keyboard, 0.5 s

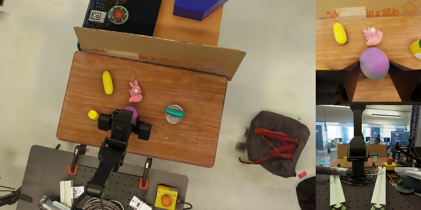R -104 1346 136, 15 76 63, 97 0 -23, 51. Camera 1379, 0 99 13, 100 0 0

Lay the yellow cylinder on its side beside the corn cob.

> a1 r8 s4 z33
